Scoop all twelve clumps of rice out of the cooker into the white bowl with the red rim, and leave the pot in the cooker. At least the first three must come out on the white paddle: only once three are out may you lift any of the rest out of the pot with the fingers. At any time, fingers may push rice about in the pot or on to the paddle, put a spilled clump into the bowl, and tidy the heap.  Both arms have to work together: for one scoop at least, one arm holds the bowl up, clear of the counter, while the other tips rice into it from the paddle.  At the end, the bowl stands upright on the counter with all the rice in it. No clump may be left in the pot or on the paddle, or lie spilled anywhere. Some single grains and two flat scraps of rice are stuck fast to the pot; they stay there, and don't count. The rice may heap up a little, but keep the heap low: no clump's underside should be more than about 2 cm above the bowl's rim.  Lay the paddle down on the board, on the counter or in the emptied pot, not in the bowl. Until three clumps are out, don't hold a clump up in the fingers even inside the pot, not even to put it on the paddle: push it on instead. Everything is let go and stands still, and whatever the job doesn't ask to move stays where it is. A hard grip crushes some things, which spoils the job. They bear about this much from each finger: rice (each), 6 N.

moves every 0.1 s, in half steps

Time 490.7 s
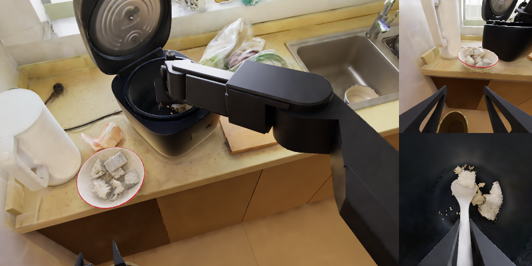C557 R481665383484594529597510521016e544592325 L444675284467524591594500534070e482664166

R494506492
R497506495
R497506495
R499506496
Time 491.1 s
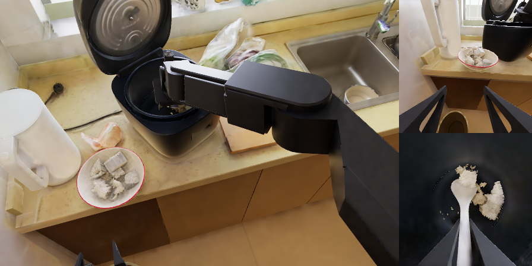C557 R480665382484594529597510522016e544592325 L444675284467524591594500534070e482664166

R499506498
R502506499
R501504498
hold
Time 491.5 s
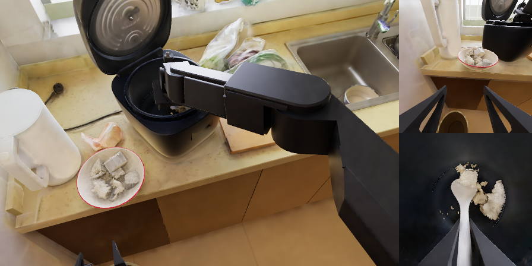C557 R480665382484594529597510522016e543592325 L444675284467524591594500534070e482664166

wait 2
R501496504502500499490
R500494508505500497490
R500492508510498495490
R500490508515498492490
R502486509517498492490
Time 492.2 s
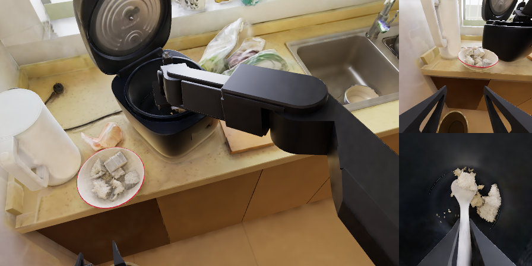C557 R481665384488593536597503523016e542592325 L444675284467524591594500534070e482664166

R501486504512496493490
R501484504510492493490
R504480507510492493490
R505474510507496498490
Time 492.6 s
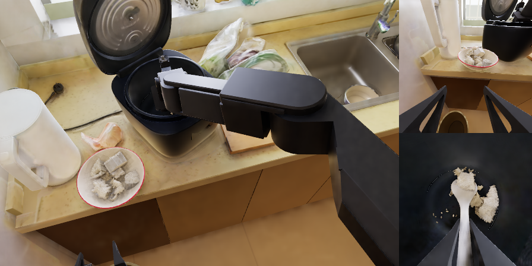C557 R481666382491591540596497527016e542592325 L444675284467524591594500534070e482664166

R506466514
R513462520504500501490
R516462523508500502490
R519466522510500503490
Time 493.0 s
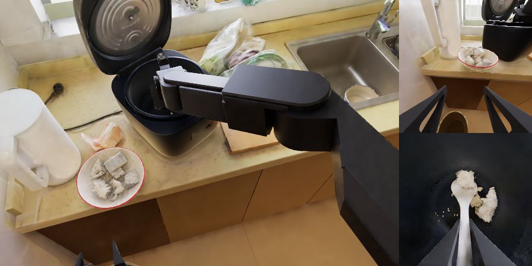C557 R481664383490590542596497529016e543591325 L444675284467524591594500534070e482664166

R516468515510500503490
R515466515512502503490
R510462515510502503490
R506458514505500504490
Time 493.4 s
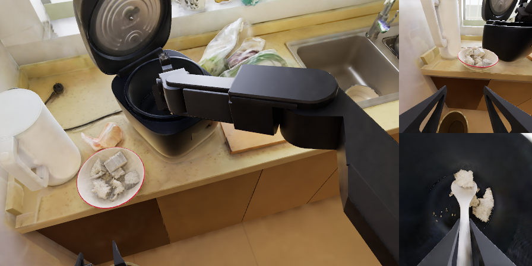C557 R482662382490589545595496529016e546590326 L444675284467524591594500534070e482664166

R506460516505500504490
R510462517507502504490
R513468514511504505490
R509466511513502506490e529500508
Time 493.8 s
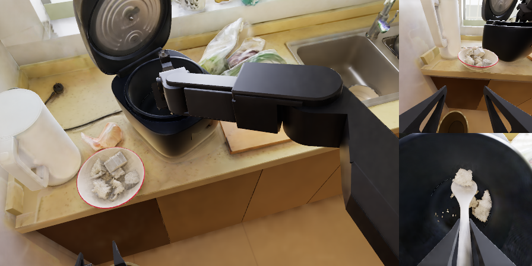C557 R482659383489586550596495529016e548589327 L444675284467524591594500534070e482664166

R510468509511500505490
R509484505505502506490
R511494505
R508496507
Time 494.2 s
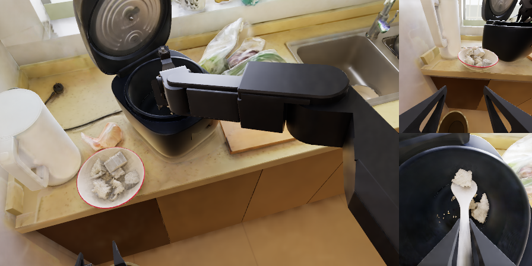C557 R482656383488584553595495529016e550589327 L444675284467524591594500534070e482664166

R508496507
R510496507
R508496507
R510496507
R507498504
